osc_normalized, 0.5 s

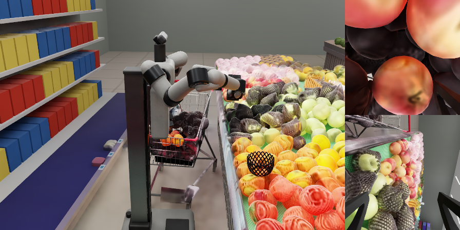R 420 50 158, 2 96 -28, 6 28 96, 89. L 29 576 -288, -2 31 -95, -92 -39 -10, 75. Base. Camera 147 -1679 628, -3 94 -34, 100 3 0

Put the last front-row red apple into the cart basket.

[0.000, 0.000, 0.000, 0.000, 0.000, 0.000, -1.00, 0.005, -0.016, -0.092, -0.010, -0.003, -0.006, -0.45, 0.000, 0.000, 0.000]
